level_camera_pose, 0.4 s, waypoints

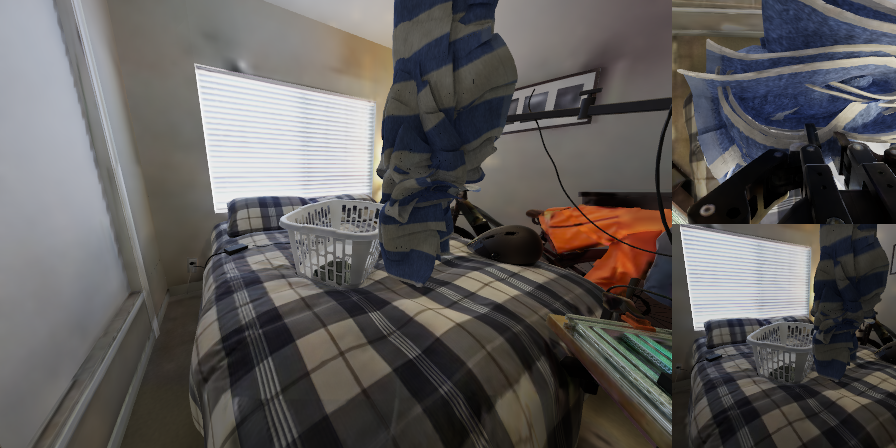R 223 -432 471, -53 85 -4, -41 -21 89, 11. Camera 415, 0 24 97, 100 0 0
R556392368447585496459479589011

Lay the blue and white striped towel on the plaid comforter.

R557390358447585495458479588000
